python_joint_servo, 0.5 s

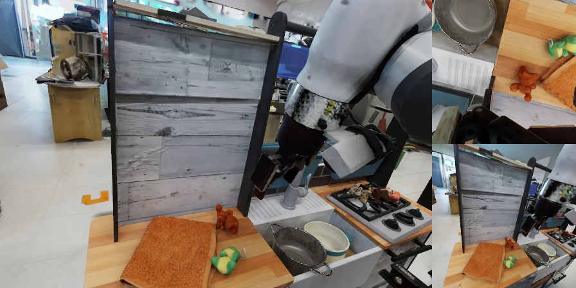R joints 16 35 1 -124 -44 169 42, 554 205 293, 25 -4 -97, -29 95 -11, 90. Camera 256 483 525, 84 -38 -37, -36 -92 14
arm.servo_j([0.277, 0.608, 0.024, -2.163, -0.768, 2.955, 0.729])
arm.gripper.move(0.090)

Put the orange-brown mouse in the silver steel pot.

arm.servo_j([0.418, 0.942, -0.143, -1.866, -0.851, 3.129, 0.818])
